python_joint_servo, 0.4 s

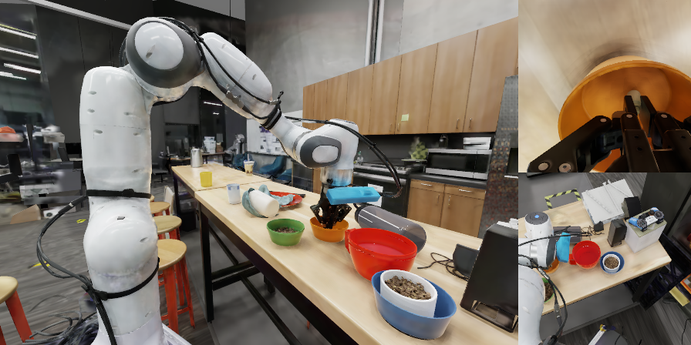R joints -26 3 -12 -124 15 128 -86, 307 455 29, -13 13 -98, -78 -63 2, 12. Camera 440 -202 320, -50 85 -15, 87 50 -3
arm.servo_j([-0.452, 0.047, -0.208, -2.170, 0.263, 2.241, -1.508])
arm.gripper.move(0.012)

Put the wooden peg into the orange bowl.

arm.servo_j([-0.453, 0.059, -0.207, -2.171, 0.299, 2.274, -1.537])
arm.gripper.move(0.028)
